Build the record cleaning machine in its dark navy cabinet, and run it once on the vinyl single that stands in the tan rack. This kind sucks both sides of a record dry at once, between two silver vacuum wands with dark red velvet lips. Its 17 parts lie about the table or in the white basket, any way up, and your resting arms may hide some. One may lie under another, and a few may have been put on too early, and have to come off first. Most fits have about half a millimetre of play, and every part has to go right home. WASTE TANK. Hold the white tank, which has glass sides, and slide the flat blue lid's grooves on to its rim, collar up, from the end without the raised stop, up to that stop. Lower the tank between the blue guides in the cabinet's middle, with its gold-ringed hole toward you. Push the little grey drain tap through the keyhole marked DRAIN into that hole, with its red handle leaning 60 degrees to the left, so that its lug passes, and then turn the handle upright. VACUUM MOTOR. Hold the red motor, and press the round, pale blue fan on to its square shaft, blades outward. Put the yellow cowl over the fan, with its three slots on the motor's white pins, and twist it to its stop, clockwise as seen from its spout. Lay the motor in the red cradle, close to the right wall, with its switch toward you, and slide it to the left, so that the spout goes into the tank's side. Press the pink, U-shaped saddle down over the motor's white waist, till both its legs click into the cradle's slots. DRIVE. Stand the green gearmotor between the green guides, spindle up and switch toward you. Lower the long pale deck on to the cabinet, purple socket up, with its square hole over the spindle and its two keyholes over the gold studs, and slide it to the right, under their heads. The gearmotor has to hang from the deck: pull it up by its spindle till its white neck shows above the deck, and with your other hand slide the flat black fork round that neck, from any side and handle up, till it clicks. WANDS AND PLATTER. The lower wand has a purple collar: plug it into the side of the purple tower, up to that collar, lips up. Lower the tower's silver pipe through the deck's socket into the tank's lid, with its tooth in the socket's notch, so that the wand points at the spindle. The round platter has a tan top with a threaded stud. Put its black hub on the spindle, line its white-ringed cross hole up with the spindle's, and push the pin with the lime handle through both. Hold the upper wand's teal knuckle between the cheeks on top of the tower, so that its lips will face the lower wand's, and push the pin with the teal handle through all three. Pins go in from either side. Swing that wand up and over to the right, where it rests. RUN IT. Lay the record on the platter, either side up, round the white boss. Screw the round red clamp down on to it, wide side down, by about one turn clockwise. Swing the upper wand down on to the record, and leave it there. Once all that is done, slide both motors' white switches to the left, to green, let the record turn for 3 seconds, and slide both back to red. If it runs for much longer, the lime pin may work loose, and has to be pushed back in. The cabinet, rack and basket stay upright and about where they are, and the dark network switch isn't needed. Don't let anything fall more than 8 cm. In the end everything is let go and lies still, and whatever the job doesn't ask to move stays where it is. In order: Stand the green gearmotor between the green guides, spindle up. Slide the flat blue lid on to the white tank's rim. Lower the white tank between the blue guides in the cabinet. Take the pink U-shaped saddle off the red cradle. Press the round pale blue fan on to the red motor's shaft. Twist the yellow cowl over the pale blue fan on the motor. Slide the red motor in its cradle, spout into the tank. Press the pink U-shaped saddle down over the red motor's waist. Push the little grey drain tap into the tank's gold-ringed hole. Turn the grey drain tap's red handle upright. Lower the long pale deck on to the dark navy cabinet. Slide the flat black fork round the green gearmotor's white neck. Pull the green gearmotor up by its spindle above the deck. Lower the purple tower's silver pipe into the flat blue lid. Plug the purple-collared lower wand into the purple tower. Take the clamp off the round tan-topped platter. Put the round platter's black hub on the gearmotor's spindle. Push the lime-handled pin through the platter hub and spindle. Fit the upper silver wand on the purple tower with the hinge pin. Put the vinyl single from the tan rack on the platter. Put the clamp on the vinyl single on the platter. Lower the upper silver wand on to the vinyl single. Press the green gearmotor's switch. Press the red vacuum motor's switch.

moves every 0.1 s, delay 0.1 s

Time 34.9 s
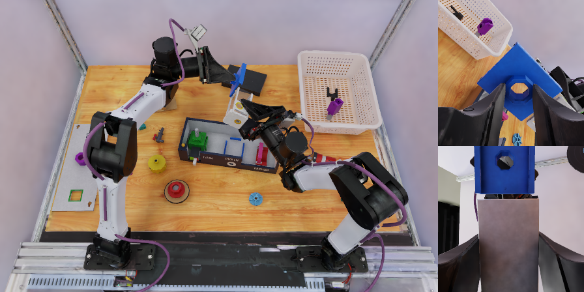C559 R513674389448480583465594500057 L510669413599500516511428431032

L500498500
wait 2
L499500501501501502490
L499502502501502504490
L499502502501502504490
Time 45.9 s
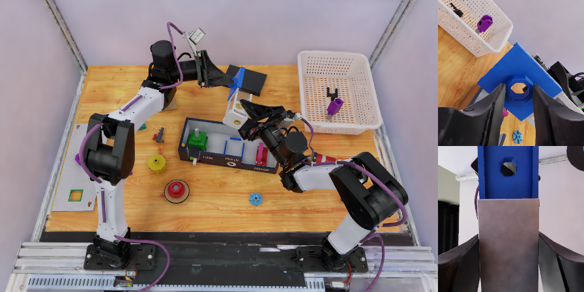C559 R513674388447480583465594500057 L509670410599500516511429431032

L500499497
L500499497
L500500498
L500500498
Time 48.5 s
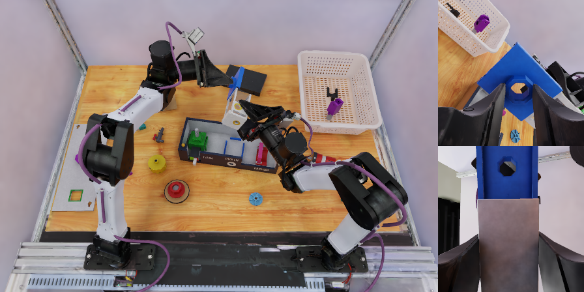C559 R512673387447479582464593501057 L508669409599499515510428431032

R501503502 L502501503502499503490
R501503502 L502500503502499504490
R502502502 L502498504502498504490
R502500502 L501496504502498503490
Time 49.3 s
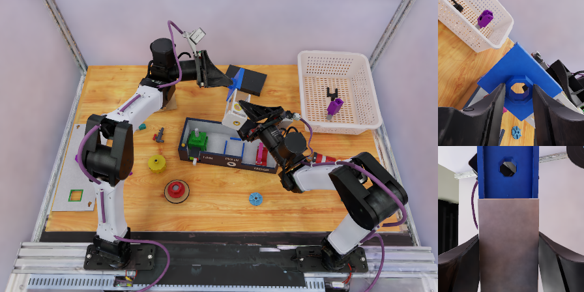C559 R512674387446480582465594500057 L508671409599503515513428431032

R502500502 L497497507499499498490
R502499501 L499497506500499498490
R502499501 L502497505501499498490
L502498505
L501499506
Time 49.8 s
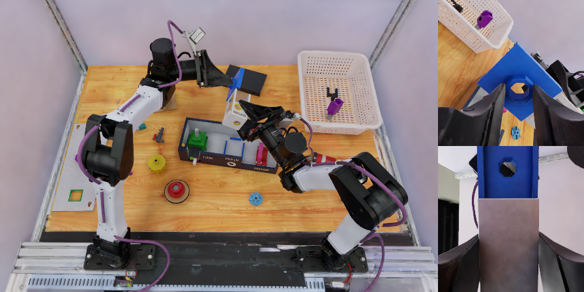C559 R512673387447480582465594500056 L508670409599503515512428432032

L501499506
L501499506
L500500500500500500490
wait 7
L498499503501497499490
L496497505502494498490
L495497506502492497490
L495497505502493498490
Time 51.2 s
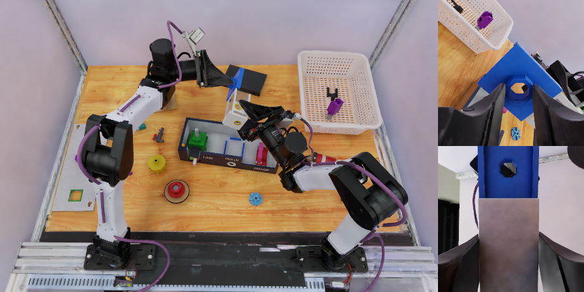C559 R512673388447480582465593500056 L508670409599502516512428432032

L496498505502494498490
L497498505501496499490
L497498504501496499490
L497498504501497499490
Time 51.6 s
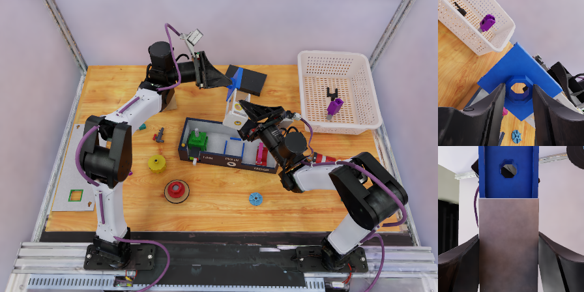C559 R512674388447480582465594500056 L508670409598501519514428432032

L497498504501497499490
L497498504501497499490
L497498504501497499490
L497498503501497499490
L497498502
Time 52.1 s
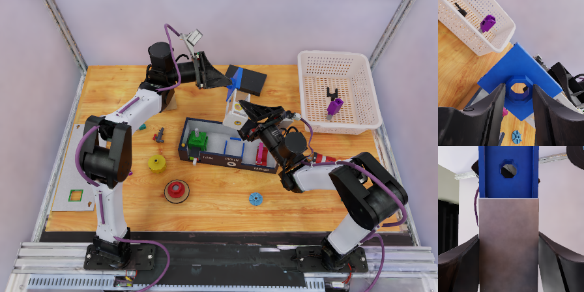C559 R512674388447480582465594500056 L507670409598501520514428432032

L498498501
L498498501
L498498500
L498498499
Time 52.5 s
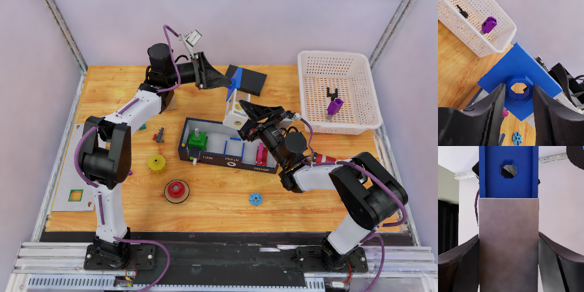C559 R512674388447480582465594500056 L507670409598501521515429432032

L498498499
L498498498
L499498498
L499498498
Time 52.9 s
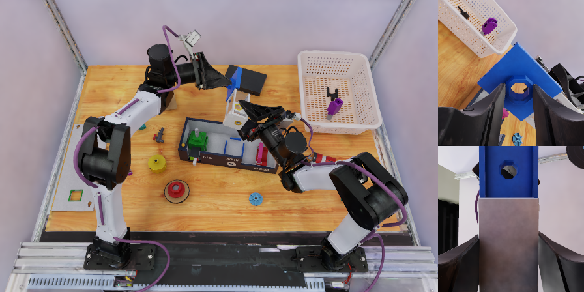C559 R512674388447480582465594500056 L507670409598500522516429431032

L499499498
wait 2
L499499496
L499499493
L499498491
L500498488
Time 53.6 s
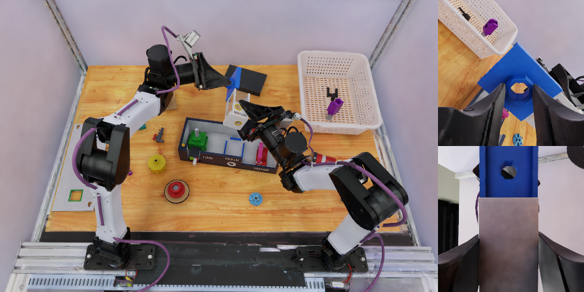C559 R512673387446480582465594500056 L506670409597500524517429431032

L500499486
R501501502 L501500485
R502502503 L502500483499503500490
R502502504 L503500481499504500490
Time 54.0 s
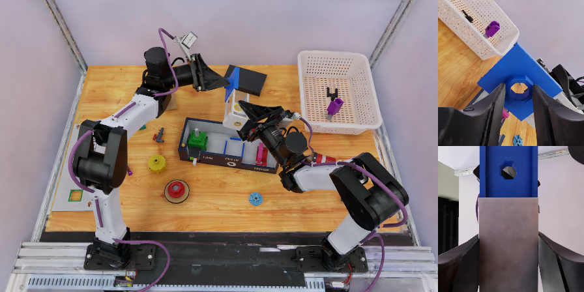C559 R512673387445480581465594499056 L505669408596499527519430431032

R503502504 L503500480499505500490
R504502505499503500490 L504501478498507500490
R504502505499504500490 L505501476498508500490
R505502506499504500490 L506501474498508500490
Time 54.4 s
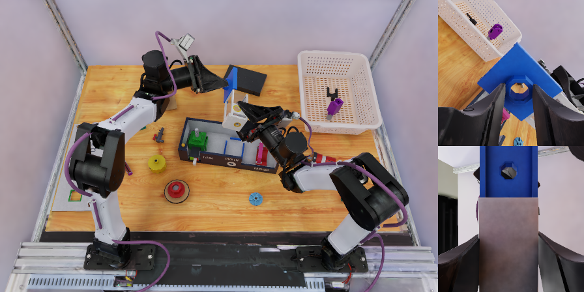C559 R511673386443480580465594499056 L504669407595499531521431431032

R505502506499505500490 L506500473498509500490
R506502507499505500490 L500500500500500500490
R507502508498506500490 L500500500500500500490
R507503508498506500490
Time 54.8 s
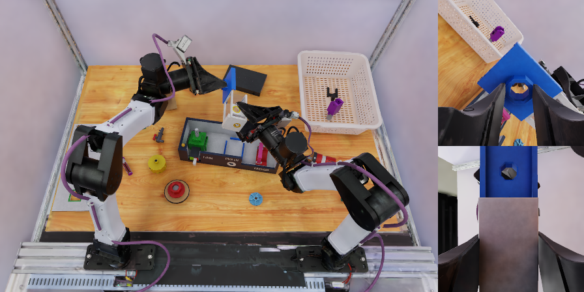C559 R511673385442479579465594499056 L503669406594498533523431431032

R507503508498506500490
R507503508498506500490 L499501499499501499490
R507503508498506500490 L496501500498501498490
R507503508498506500490 L496502500498501497490
R507503508498506500490 L497503500498502497490
R505502506499504500490 L499502501500502497490
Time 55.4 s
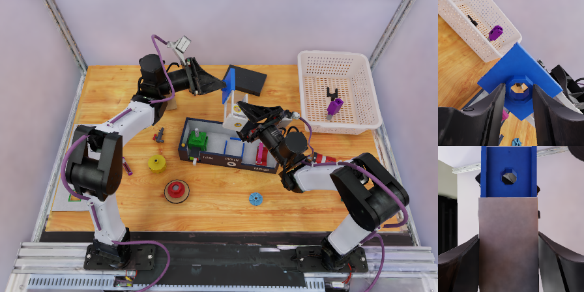C559 R511673386443480580465594499056 L503669406594498533522430432032

R505501505499504501490 L501501502502502498490
R505501506499504501490 L503501502502502499490
R505501506499504501490 L504501502503502501490
R504501506499504501490 L504500503503502502490
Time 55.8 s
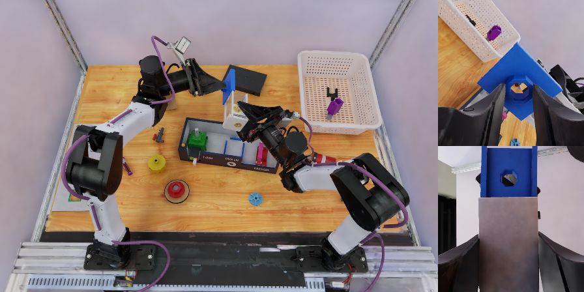C559 R511673386443480580466594499056 L503669406594497533521429432032

R505501506499504501490 L504499503504501504490
R504501506499504501490 L504498504503501505490
R504500505499504501490 L504496504504500506490
R501498501 L499493508504498504490
R497497498 L494493510503496503490
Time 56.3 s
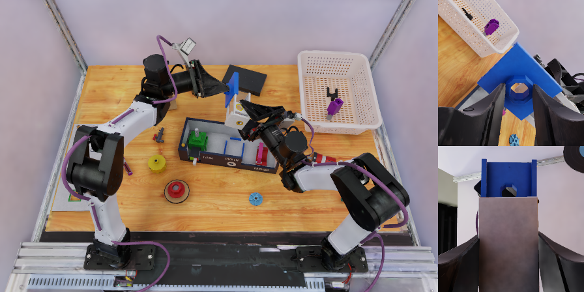C559 R513674388448482583466594499056 L505670404596500529521430432032

R497498497 L492493510502496502490
R497498497 L491494511502496500490
R497498497 L491495512502496499490
R497498498 L491496512502497498490
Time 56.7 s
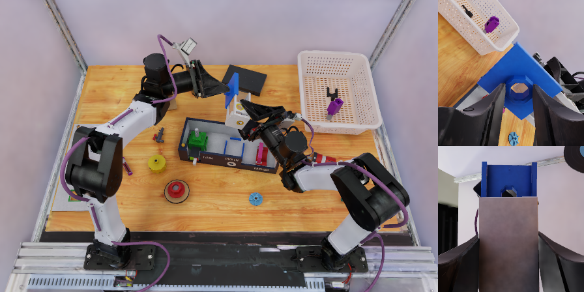C559 R513674388448482583465594498056 L505670403596501529521429432032

R497498497 L493496511503497498490
R497498498 L496496510503497498490
R497499498 L496497511503497498490
R497499498 L496498511503497498490
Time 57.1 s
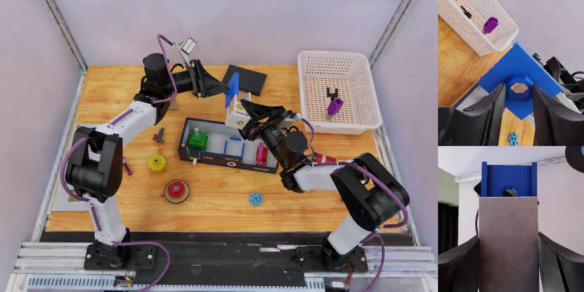C559 R513674388448481583465594499056 L505669403596501528520430432032

R497500498 L496499511503496498490
R497500498 L495499511502496499490
R497501499 L500500500500500500490
R497501499
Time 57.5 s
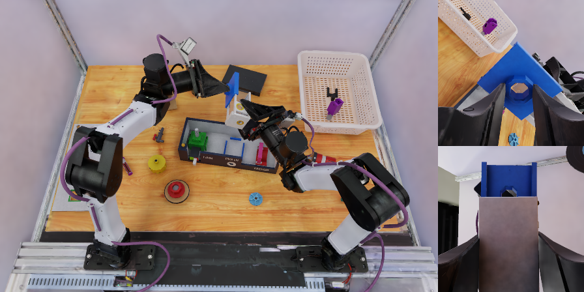C559 R513673388448481583465594500056 L505669403596500528520430431032

R497501499
R498501499
R497501499 L499500504
R497501499 L499500503
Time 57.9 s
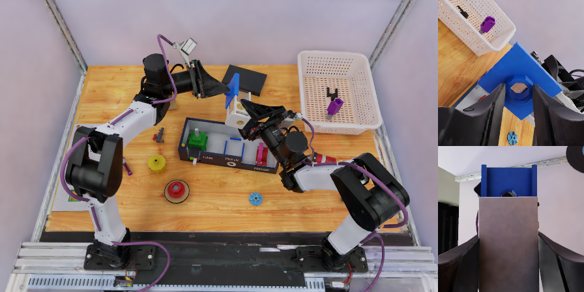C559 R513673388448481583465594500056 L505669402596500527519430431032

R497500499 L499500503
R498501499 L499500503
R498500499 L499500503
R498501499 L499500503
R498501499 L499500503
R498501499 L499500503
R498501499 L500500503
R498501499 L500500503
R498501499 L500500503
R498500499 L500500502
R498500499
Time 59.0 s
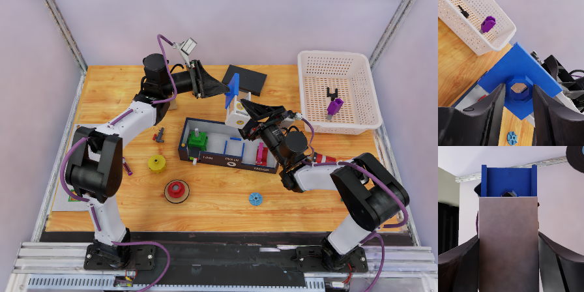C559 R513673388448481583465594500056 L505669402596500527519430432032

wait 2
L500499498502503500490
L499499495503506501490
L499499493504508501490
L499499491504506501490
L499498490503504500490
L499497489503503500490
L499498486502503500490
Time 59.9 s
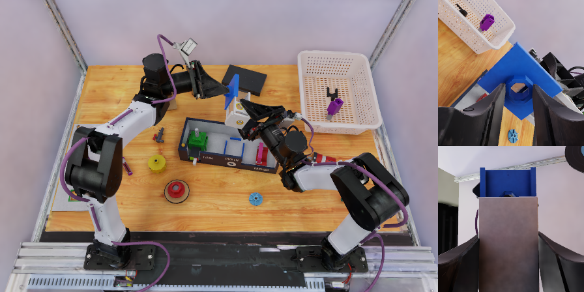C559 R513674388447481583465594499056 L505669401597500525518431430032

L500499486502504500490
L500500484502504500490
R502501501 L500500483501505500490
R503501501 L500500483501505500490
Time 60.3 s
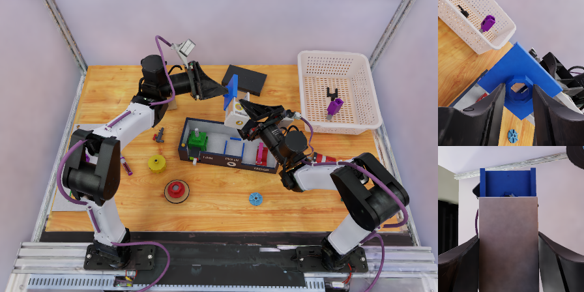C559 R512673388446481582465594499056 L504669400596500527520431430032

R502501501 L500500482501505500490
R503501501 L501501481501505500490
R503501502 L501501481501505500490
R504501502 L501501481501506500490
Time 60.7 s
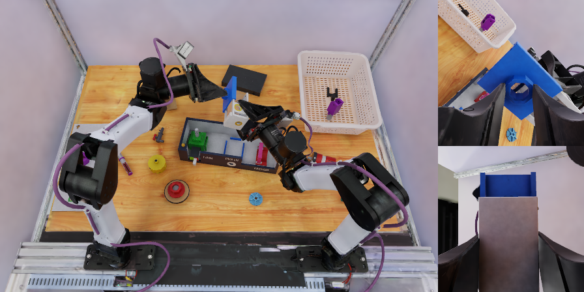C559 R512673387446481582465594499056 L503668398596500528520431431032

R504501502 L502501481501506500490
R504501502 L502501482501506500490
R504501502 L501501481501506500490
R503501501 L501501482501505500490
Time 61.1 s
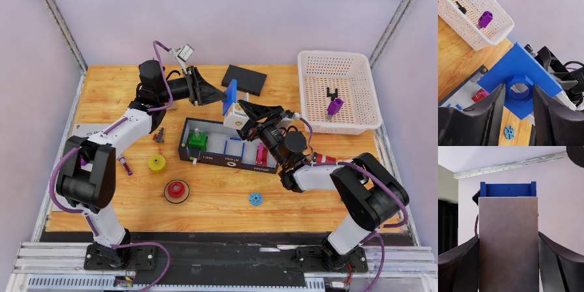C559 R512673388446481582465594499056 L503668395596501527520431430032

R503501501 L500501483501505499490
R502501501 L500501486501505499490
R502501500 L501501490501505499490
L501501492501504499490
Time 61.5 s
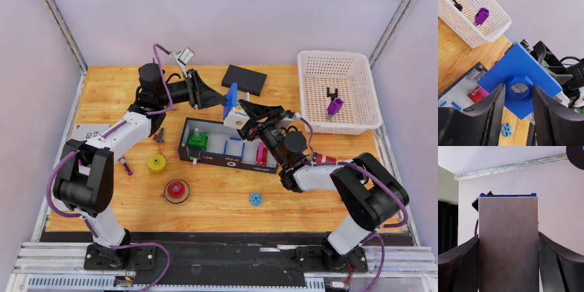C559 R512673388447481583465594499056 L504668392597501526519431430032

L501501492501504499490
L501501492501504500490
L501501492501504500490
L501501493501504500490
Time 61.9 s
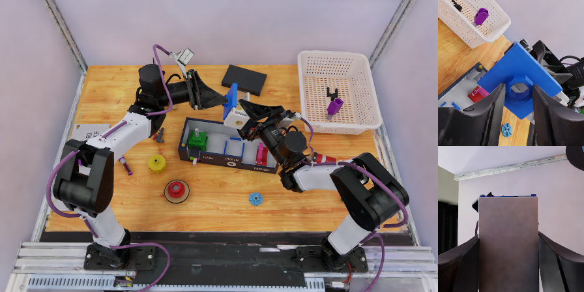C559 R512673388447481583465594499056 L504668392597500526519432430032

L501500493501504500490
L501500494501504500490
L501499495501504500490
L501499495501503500490
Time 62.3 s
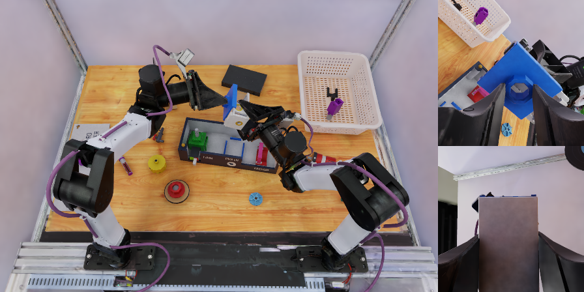C559 R512674388447481583466594499056 L504669392597500526519431430032

L499499496500503499490
L498499496499502498490
L497500495499503497490
L498501494499504496490
L500500494499504497490
R501498501 L502500493499505498490
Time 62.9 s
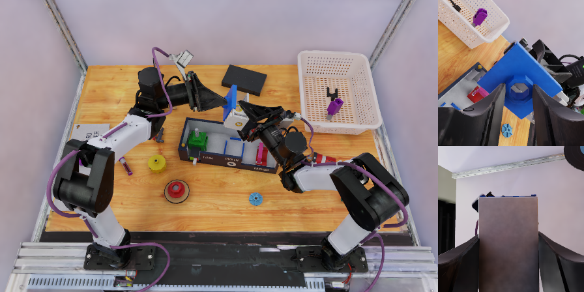C559 R512674387446481582467594500056 L503669391597498526518432429032

R502498502 L504500493500505499490
R502499502 L505499492500505501490
R502499502 L505499492500504502490
R501499502 L504498493501503504490
R501499502 L504496492500502505490
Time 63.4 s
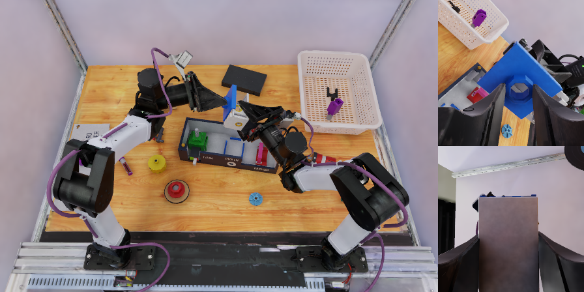C559 R512674387446481582467594500056 L503669391597498525517432429032

R502498502 L503495492501502506490
R502498502 L502494494500501505490
R503498503 L501495496500500504490
R503499504 L501495496499501502490
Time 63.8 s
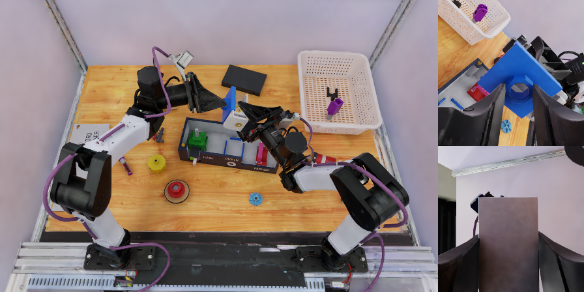C559 R512674387444481581466594499056 L503669389597501525519432429032

R504499504 L500496497499501500490
R504499505500503501490 L500497497498502499490
R504499505500503501490 L500498496498502497490
R504499505500503501490 L501498495499502498490
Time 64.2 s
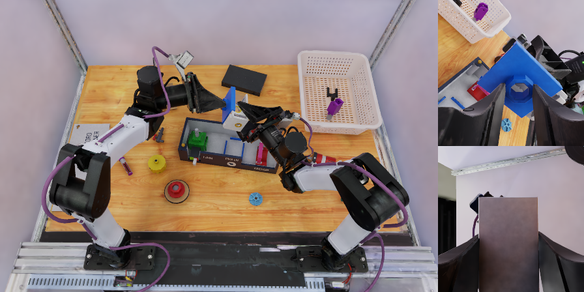C559 R511674387444481581466594499056 L503669389597502525520432429032

R504499505500503501490 L504499494500503498490
R504499505500503501490 L504499494500503499490
R504499505500503501490 L503499494
R504499505500503501490 L503499494
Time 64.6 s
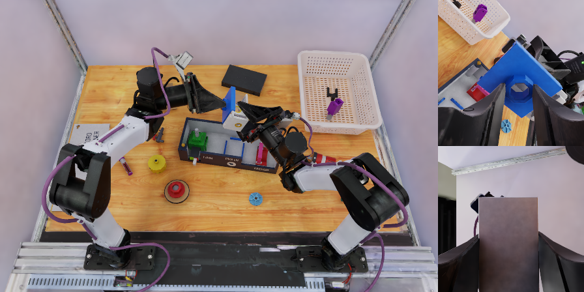C559 R511674386444481581466594499056 L502669389597501525519432429032

R504500505500503501490 L503499493
R504499505499503501490 L500500500500500500490
R504500505499503501490
R504500505499503501490
R504500505499503501490
R504500505499503501490
R504500505499503501490
R504500505499503501490
R504500505499503501490
R504500505499503501490
R504500505499503501490
R504500505499503501490
R504500505499503501490
R504500505499503501490 L499500497500502501490
R504500505499503501490 L497500494499504501490
R504500505499503501490 L496500492499506502490
R504500505499503501490 L497500491499506502490
R504500505499503501490 L498500491499506502490
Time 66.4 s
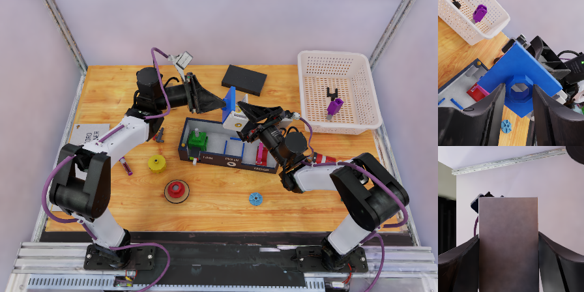C559 R511674386444481581466594499056 L502669389597501525519432429032

R504499505500503501490 L498500491499506501490
R505499505500504501490 L499499491499506501490
R505499505499504501490 L499499491499506501490
R505499506499504501490 L499499491499506501490
R505499506500504501490 L499499491499506501490
R505499506500504501490 L498499491499506501490
R505499505500504501490 L498499491498506500490
R504499505500504501490 L497500491497505499490
R505499506500504501490 L497501490497506498490
R505499506500504501490 L497502490498507497490
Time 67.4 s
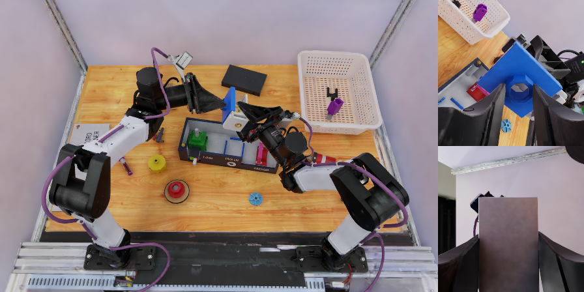C559 R511674386444481580466594499056 L502669389597501525519432429032

R505499506499504501490 L499502489498507498490
R505499506499504502490 L501502489499508499490
R505499506499504502490 L502501489499508500490
R506499506499504502490 L504501489500507501490
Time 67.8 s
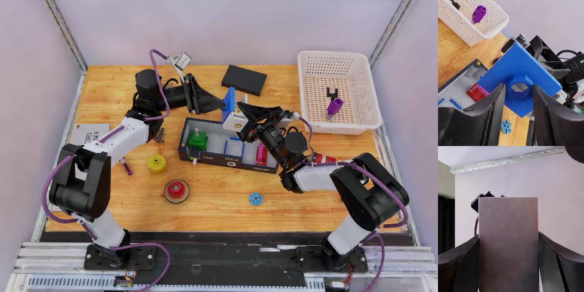C559 R511674386443481580467594499056 L502669389597499525518433428032

R505499506499504502490 L504500488500507503490
R505499506499504502490 L504499488500506504490
R506499506499504502490 L503497489500505506490
R506498506499504502490 L503496489500504506490
R506498506499504502490 L501496491500504505490
R505499506500504501490 L500496493499503504490
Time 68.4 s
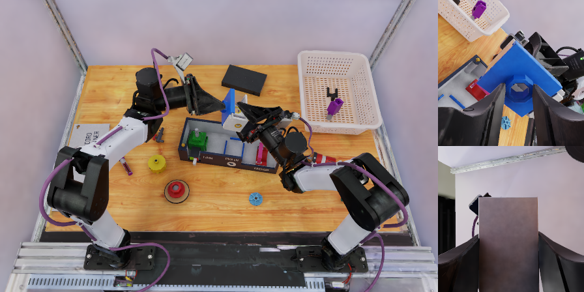C559 R511674386443481580466594499056 L502669387597503524520433429032

R505499507500505501490 L498497495499502502490
R506499507500505501490 L497497495498503501490
R506499507500505501490 L497499495498503499490
R506499507500505501490 L498500494497504498490
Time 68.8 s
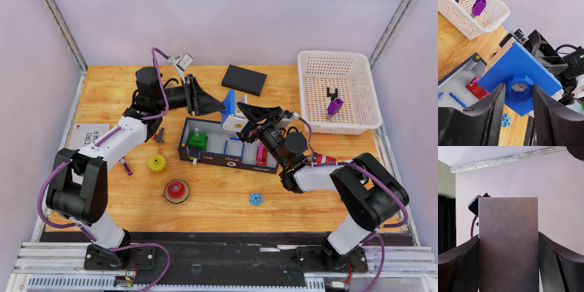C559 R511674386443481580466594498056 L502669386597504524520433429032

R506499507500505501490 L500500492499504498490
R506499507500505501490 L502500492499505498490
R506500508499505501490 L502500492499505499490
R506500508499505501490 L502500492499505499490
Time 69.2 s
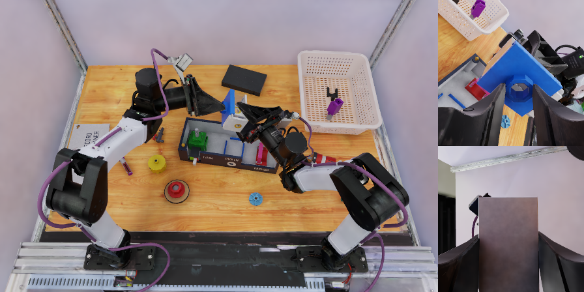C559 R511674386443480579466594499056 L502669386597503524519433428032

R506500508499505501490 L501500492499504500490
R506500508499505501490 L501500492499504500490
R506500508499505501490 L500500500500500500490
R506500508499505501490
R506500508499505501490
R506500508499505501490
R506500508499505501490
R506500508499505501490
R506500507499505501490
R506500507499505501490
R506500507499505501490
R506500508499505501490
R506500508499505501490
R506500508499505501490
R504500505499503501490 L502500501
R502500503499502500490 L503500503
R500500501500500500490 L504500505
L504500505
L504500505
L504500505
L504500505
L503500505
L503500504
L502499504
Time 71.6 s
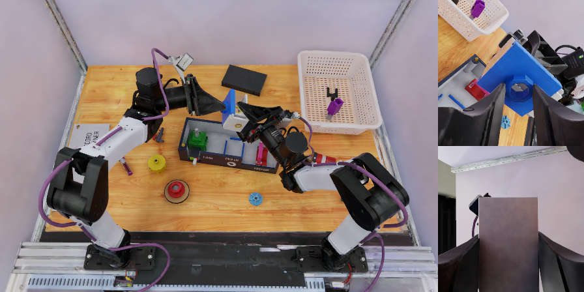C559 R511674386443480580466594499056 L502669387597502523519433428032

L501500503
R498500499 L501499502
R498500499 L500500502
R497500499
